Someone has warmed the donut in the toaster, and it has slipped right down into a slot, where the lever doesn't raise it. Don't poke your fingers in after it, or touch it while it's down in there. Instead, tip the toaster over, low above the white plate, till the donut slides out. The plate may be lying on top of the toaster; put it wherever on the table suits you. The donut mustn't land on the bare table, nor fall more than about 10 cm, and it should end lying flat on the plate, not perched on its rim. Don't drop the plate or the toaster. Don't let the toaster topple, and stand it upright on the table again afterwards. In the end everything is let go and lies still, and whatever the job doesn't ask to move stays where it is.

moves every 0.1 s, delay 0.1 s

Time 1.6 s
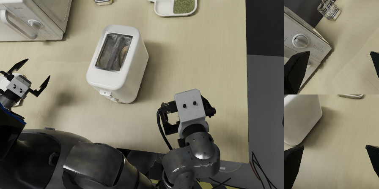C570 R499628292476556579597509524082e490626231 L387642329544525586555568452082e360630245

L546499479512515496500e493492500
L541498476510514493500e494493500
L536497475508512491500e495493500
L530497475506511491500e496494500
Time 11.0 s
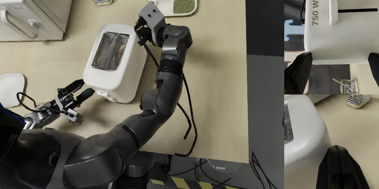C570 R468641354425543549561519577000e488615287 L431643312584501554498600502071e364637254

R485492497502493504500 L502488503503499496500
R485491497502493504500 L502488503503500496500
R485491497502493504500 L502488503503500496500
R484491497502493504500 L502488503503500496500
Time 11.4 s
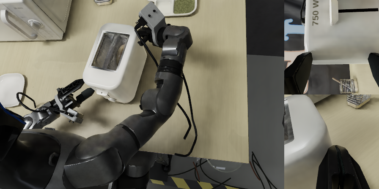C570 R468641354425543549561519577000e488615287 L431643312584501554498600501071e364637254

R484491497502493504500 L502488503503500496500
R481490493502494504500 L500485506503501496500
R477488490503494504500 L497482510503502495500
R476487484503493505500 L494481509503503495500
R475486480503490507500 L493482507502503494500
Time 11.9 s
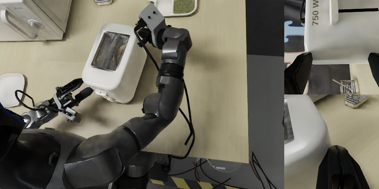C570 R469641353428544553565517574000e490617284 L429642313586502552497600502071e362636255

R474487483502489508500 L496484505503502494500
R474486483503488509500 L496484505503502494500
R476486480504489509500 L495485504503502494500
R477487476504488509500 L494485503503503494500
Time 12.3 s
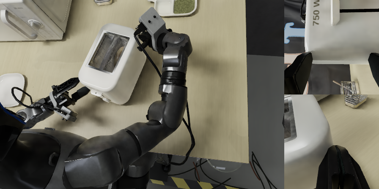C570 R469640349427542554565517574000e492619279 L427641312588502548497600501071e360634257

R476486481503488508500 L495485504503502494500
R476486481503488508500 L495485504503502494500
R477487478503489509500 L496486503502503494500
R478488475504490509500 L495487502502504495500
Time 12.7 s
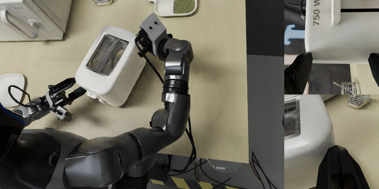C570 R469640344426540554564518575000e494622274 L425641312589501545498600501071e358632258

R478487478504490509500 L495486504503504494500
R478485479505489508500 L496485503503504494500
R478486477505489508500 L496486503502504494500
R479487475505490508500 L496486503502504494500
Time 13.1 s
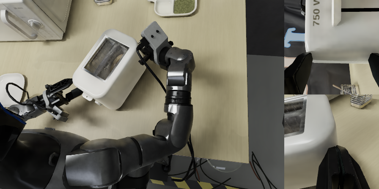C570 R469640338425537555563518575000e495624269 L422641311592501540498600501071e356630260

R479486477505490508500 L496486503502504494500
R479485478505490508500 L497486503503504494500
R479486477505490508500 L497486502502504494500
R480487476505491508500 L497486503502504494500
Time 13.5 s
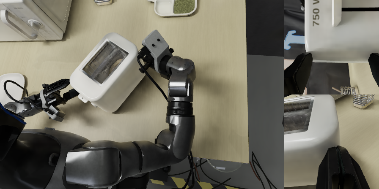C570 R469639333424534556564518575000e496626263 L420641311593501536499600500071e355628262

R480487476505490508500 L497486503502504494500
R480486477506491507500 L498486502502505494500
R480486477506491507500 L498486502502505494500
R481486477506491507500 L499486501502505494500
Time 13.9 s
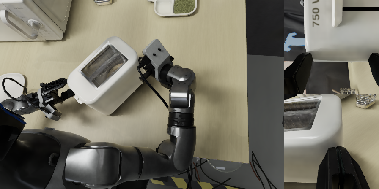C570 R469639327424532556563519575000e496627256 L418641312595501532499600500071e354626264

R481486478506492507500 L499487500501505494500
R482487477506492507500 L500487500501505494500
R481488477506492507500 L499487501502505494500
R481487476506492507500 L499487502502505494500
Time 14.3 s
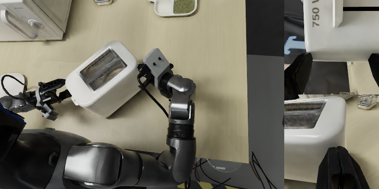C570 R468639322423529558563518575000e495628250 L417641311596501527499600499071e353625266

R481488477506492506500 L499488503502504494500
R481488476506492506500 L499488503501504494500
R481488476506492506500 L499488504502503494500
R481488476505492506500 L500488503502504495500
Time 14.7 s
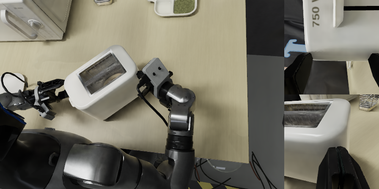C570 R467639316424526559564517575000e493628244 L415641311598501522500600498071e353625268

R481488477505492506500 L500488502502504495500
R480488476506492506500 L500488503501504495500
R480489476506492506500 L500488503501504494500
R480489475506492506500 L501489503501504494500
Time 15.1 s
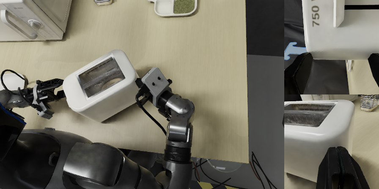C570 R467638310424523561565517574000e491628237 L415641311598501518500600498071e353625270

R480488476506492506500 L501489501501504494500
R480488476506492506500 L502489501501505495500
R479488476506493505500 L502489501501505495500
R479489476506493505500 L503489500500505495500
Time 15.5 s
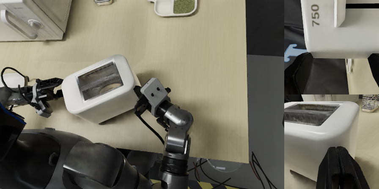C570 R466638305425521563566517573000e488628231 L414641311599500514500600498071e354624272

R479489477506492505500 L503490499500505495500
R479490478506492505500 L504491498500506495500
R478491478506492504500 L504492498500506495500
R478492478506493504500 L504493498499506495500
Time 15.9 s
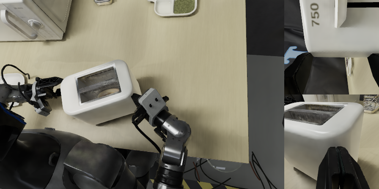C570 R464638299426518564567517572000e484627226 L413642312599500511500600498071e355624274

R479492479506492504500 L504492498499505495500
R481491485506492504500 L505492497499504495500
R481491487505493504500 L505492496500504495500
R481492486505493504500 L506492497500505495500
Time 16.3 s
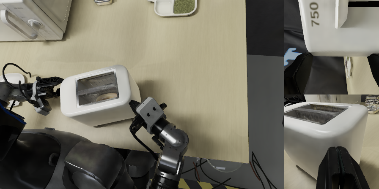C570 R463639296426516565567516573000e480626222 L413642312600500509500600497071e355625276

R480492484505493505500 L506492497500505495500
R480492485505492504500 L506492497499505495500
R481491487505493504500 L505492496499505495500
R481491488505493504500 L506492496499505495500
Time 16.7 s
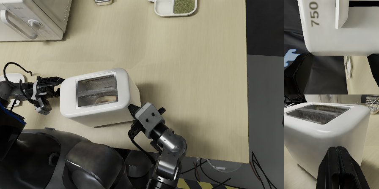C570 R462639293426515566567516572000e478625220 L413643312600500507500600497071e356625277

R482493490504493504500 L506493497499504495500
R482495492504492504500 L506495497499503495500
R483496493504492504500 L506496497499503495500
R484496494504492504500 L506495497500503495500
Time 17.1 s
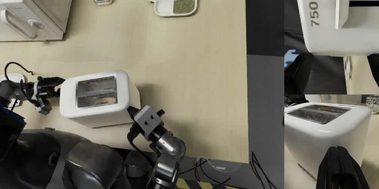C570 R461640292426515566567515572000e476625219 L413644312600500506500600497071e356625277

R484495494503493504500 L506495497500503496500
R485496494502493504500 L506496497500503496500
R485497494502494504500 L506497497499503497500
R485498493501494504500 L506498497499502497500
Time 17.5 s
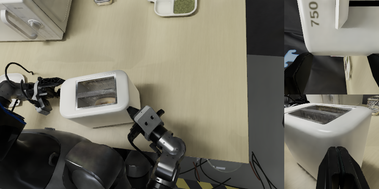C570 R461640292425513565566514574000e476626219 L413644312600499506501600497071e356625277

R485500493500494503500 L506500497499502498500
R485500493500494503500 L506500497499502498500
R486501493499494503500 L506502497
R486502492498494503500 L505503497498502499500
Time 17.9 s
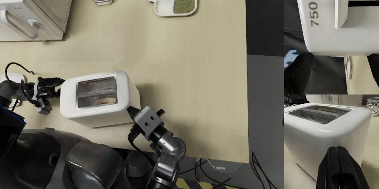C570 R461640292426513565567513573000e476626220 L413644312600499506502600498071e357626277

R486503492498494503500 L505504497498502500500
R487504492497494503500 L505505497498502501500
R487504491497495503500e502496497 L505506497
R487504491497495503500 L505506497
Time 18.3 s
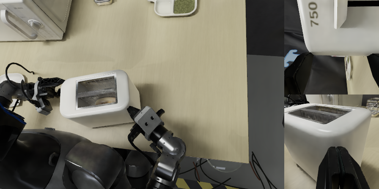C570 R461640292425513565567512574000e476626220 L413644312600498506502600497070e357626278

R486503492497495504500 L505505497
R487503492497495504500 L505504497
R487504492496495504500 L505504497
R487504491496494504500 L505504497
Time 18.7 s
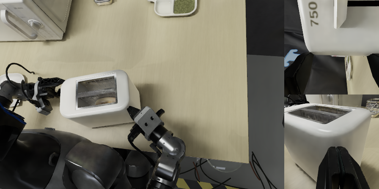C570 R461640292426512566567512574000e477625219 L413644312600497506503600497070e357626278

R487504491496494504500 L505504497
R487504491496495503500 L505504497
R487504491496495503500 L505504497
R487503492496495503500 L505505497
R487494496501495504500 L507496493498504498500
R487485501506495504500 L509487490497505494500
R486482498506495503500 L509484490497506494500
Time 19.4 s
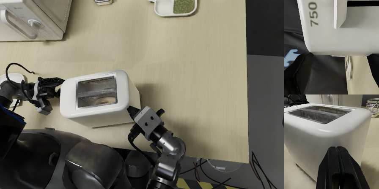C570 R461640293425512565567512574000e477625219 L413644312600498506502600497070e357625278

R483479495505496503500 L508482491497508494500
R479480490505497504500 L507483495497508493500
R476483489505497505500 L507485499497509494500
R475487489505496504500 L506490501497508494500
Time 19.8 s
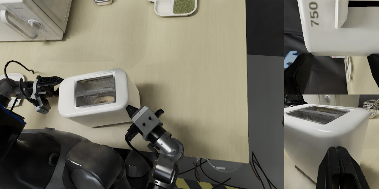C570 R460638292429512570571512570000e475624217 L413642312600499502502600496070e357625280

R473489489505495503500 L506493501497507494500
R475492490505494503500 L506496500498505494500e506497513
R477494492505493504500 L507497498498505495500e505497510
R480497493504492504500 L508500496498504495500
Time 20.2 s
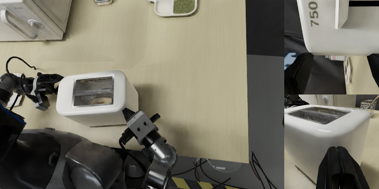C570 R458639291432513572573511567000e471623215 L412644314600498499501600495070e358624283

R482498493503493504500 L508502496498504496500
R484499493502493503500 L507502496499503498500
R486503493499494502500 L507504497499502500500
R488504492498495502500 L505503500500501500500
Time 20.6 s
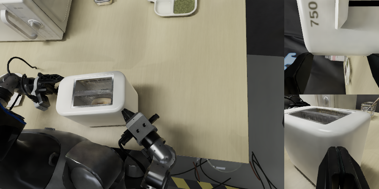C570 R458639291431511572573509568000e470624215 L412644314600497499503600495070e358623284

R490504492497495502500 L503502502501500500500
R492505492496496502500 L500502504501499501500
R493505491496496502500 L497501507502498501500
R495503491497496502500 L493501506501496501500
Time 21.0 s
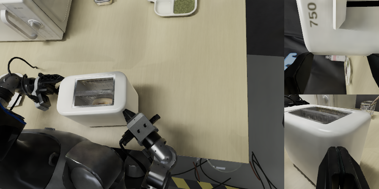C570 R458640290431512571572509568000e471623215 L412645314600497498503600496070e358624284

R498501491497497502500 L489499507501493501500
R500499493498498502500 L488495508501492500500
R501497494 L489491509503492499500
R501498495 L492492508502494499500
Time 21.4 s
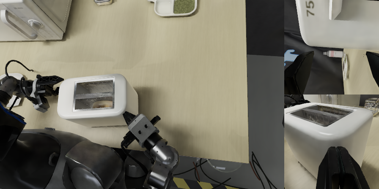C570 R458640289428512568570511571000e471623215 L409646314600499505501600495070e357623282

R502500495 L492492508502494499500
R503501495 L492493507502494499500
R503501495 L491493507502494499500
R503501495 L492493507502494499500
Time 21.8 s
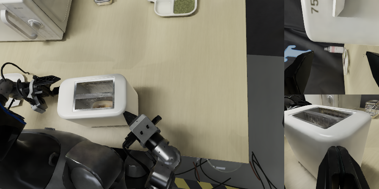C570 R459639288428512568569510571000e472623215 L407645314600499510502600495070e355622279

R502501495 L493493508502495499500
R502501495 L493493507502495499500
R502501494 L493494507502495499500
R502501494 L493494507502495500500
